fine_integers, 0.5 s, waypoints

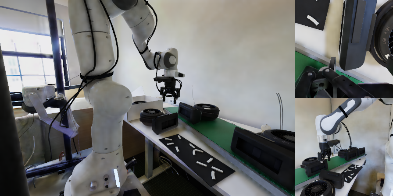R 446 178 194, 0 -1 -100, -25 97 0, 85. Camera -75 -438 381, 48 85 -20, 87 -49 1
44579,17798,19353,3957,-31124,79,8499

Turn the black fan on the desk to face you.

41592,17818,11925,2206,-31354,-46,8524
